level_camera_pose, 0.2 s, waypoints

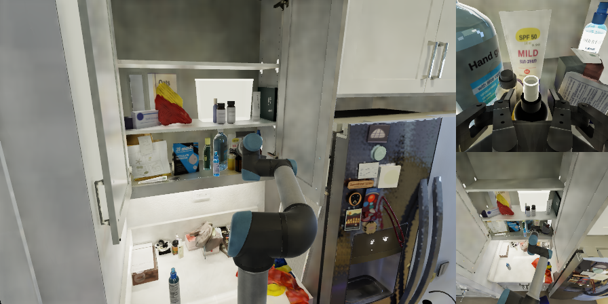R 63 355 1225, -14 43 89, 99 0 15, 43. Camera 992, 0 27 96, 100 0 0
R516589556486543589599500515043

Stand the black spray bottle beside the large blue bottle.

R516589557486543589599500515003
